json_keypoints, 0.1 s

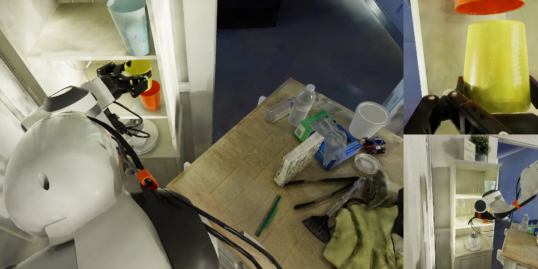R 763 65 421, 73 -66 -16, 67 74 3, 74. Camera 135 -20 922, 58 -9 -81, -16 -99 0
{"arm": {"points": [675.4, 144.5, 440.6, 732.1, 30.8, 419.7, 794.9, 100.0, 422.6]}}

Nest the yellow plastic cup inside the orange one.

{"arm": {"points": [689.7, 133.8, 433.6, 748.8, 24.9, 412.2, 801.1, 79.2, 412.9]}}
